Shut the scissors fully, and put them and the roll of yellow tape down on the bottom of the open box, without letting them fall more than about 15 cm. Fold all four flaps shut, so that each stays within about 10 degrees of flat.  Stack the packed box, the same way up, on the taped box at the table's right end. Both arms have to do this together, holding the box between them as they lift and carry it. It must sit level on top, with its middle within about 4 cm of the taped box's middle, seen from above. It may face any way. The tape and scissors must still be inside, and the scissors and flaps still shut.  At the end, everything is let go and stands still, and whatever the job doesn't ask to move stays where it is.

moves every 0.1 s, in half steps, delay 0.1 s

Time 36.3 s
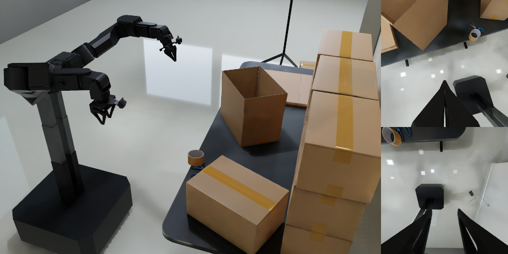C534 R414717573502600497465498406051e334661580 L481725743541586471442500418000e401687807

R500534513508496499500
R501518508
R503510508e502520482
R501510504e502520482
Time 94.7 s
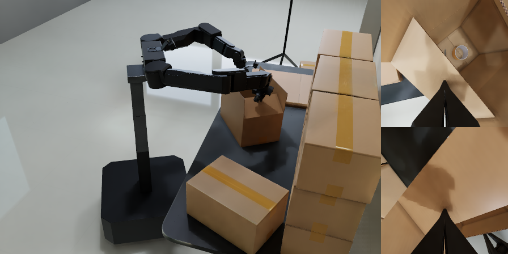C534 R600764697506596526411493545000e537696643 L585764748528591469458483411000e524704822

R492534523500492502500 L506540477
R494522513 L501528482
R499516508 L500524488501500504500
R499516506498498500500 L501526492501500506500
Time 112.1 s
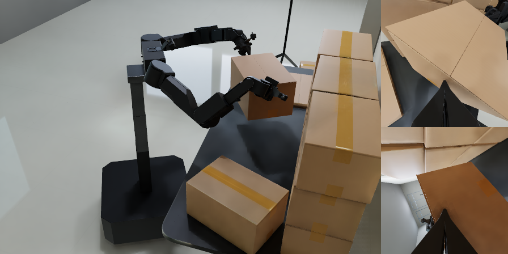C534 R606721653554543573461589477000e516735616 L588724744540561431428473435000e518712835

R493494527500488500500e500486498 L483490446496512497500
R490496531498488500500 L483490448496512497500
R494498535498490498500 L482490452496510497500
R494500535500490498500 L484490454496510497500
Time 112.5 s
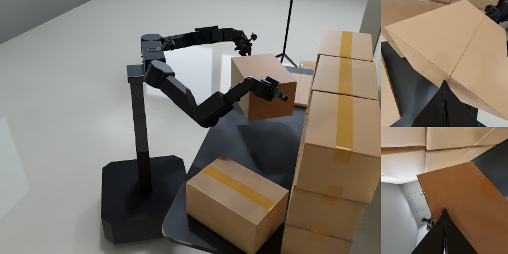C534 R606720652554542573461589477000e515734615 L588724743539561431428473436000e519712833

R491500537500488500500 L484490454496510497500
R491500537500488500500 L482490454496510497500
R491500537500488498500 L484490454496510497500
R491500537500488498500 L482490454496510497500
R491500537500488500500 L482490454496510497500 B501495495
R491500537500488500500 L482490454496510497500 B500491489
R491500537500488500500 L482490454496512497500 B499486484
R493500537500488498500 L482490454496512497500 B498482483
R492498537500488498500 L481490454496510497500 B498481480
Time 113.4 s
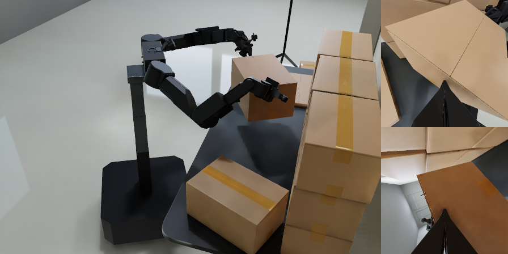C534 R606720648555542572461589477000e514734613 L588724739538561430428473437000e520712831

R492500537500488500500 L481490454496510497500 B498481480
R492500537500488500500 L480490455496510497500 B498481480
R493500537500488500500 L480490455496510497500 B498481480
R493500537500488500500 L480490455496512498500 B498481480
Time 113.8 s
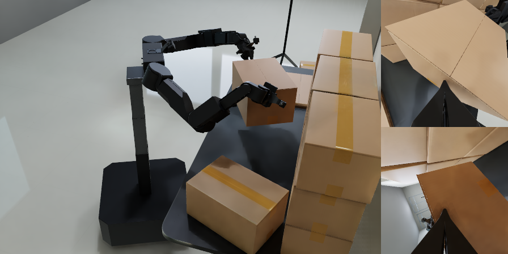C534 R602720635558542570460589479000e509734603 L589724726535561429425473440000e525712821

R494500538500490500500 L477490455496512498500 B498481480
R494500538500488498500 L479490455496510498500 B498481480
R496498538498488498500 L478490456496510498500 B498481481
R495500538500488498500 L478490456496510498500 B498481481
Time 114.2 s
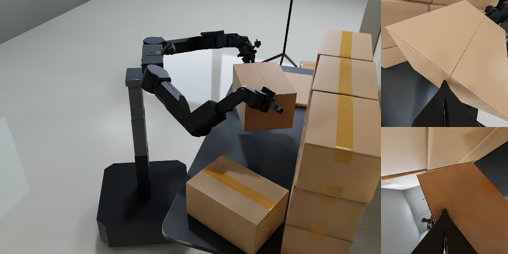C534 R598720623561542567459589481000e504734595 L589724715532560427422473443000e529712812

R495500538500488500500 L477490458496510498500 B498481481
R495500538500488500500 L475490456496512498500 B498481480
R496498538500488500500 L474490456496512498500 B498481480
R496500538500488500500 L476490457496510498500 B498481480
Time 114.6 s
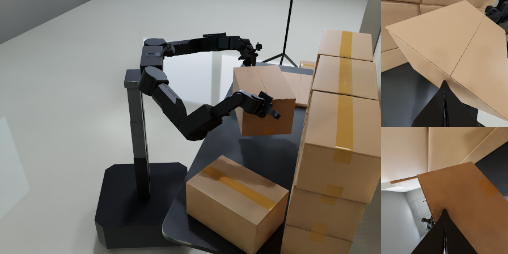C534 R594720613563542565458589482000e499734589 L588724705530560426420473446000e531712804

R497498538500488498500 L476490459496510498500 B498481480
R497498538498488498500 L473490457496510498500 B498481480
R497498538498488498500 L473490458496512498500 B498481480
R498498538500490498500 L472490458498512498500 B498481480
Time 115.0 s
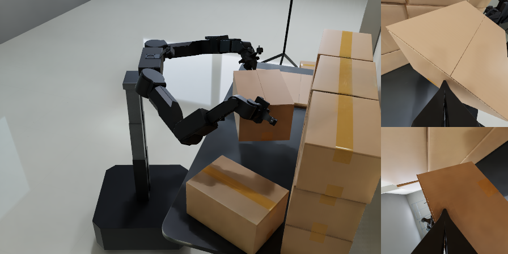C534 R589720601565542563458589484000e494734581 L587724694527560425419473449000e535712795

R498498538500490500500 L472490458496512498500 B498481481
R499498540500488498500 L473490460496510498500 B498481481
R499498540500488498500 L473490461496510498500 B498481481
R499498540500488498500 L473490461496510498500 B498481481
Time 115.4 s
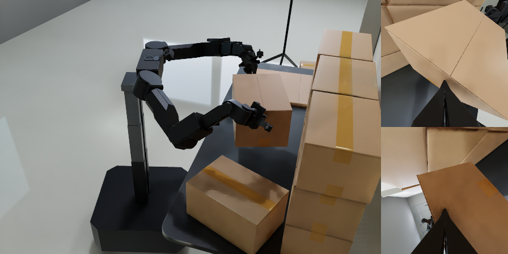C534 R584721589569543559457589486000e487734573 L585724681523561424416473453000e537712785

R500498540500488498500 L472490461496510498500 B498481480
R500498540500488498500 L472490461496510498500 B498481480
R500498540500488498500 L472490462496510498500 B498481480
R501498540500488498500 L471490462496510498500 B498481480
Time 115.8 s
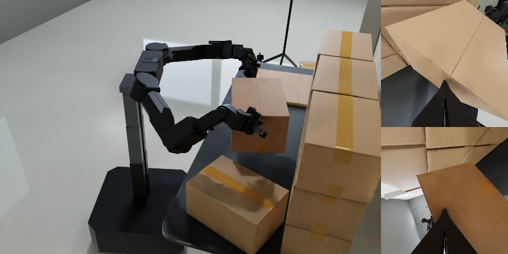C534 R579721579571543557456589488000e481734566 L583724672521560423414473456000e539712777

R501498540500488498500 L471490462496510498500 B498481480
R502498540500488498500 L470490463496510498500 B498482480
R502498540500488498500 L470490463496510498500 B498482480
R503498540500488498500 L470490463496510498500 B498482481
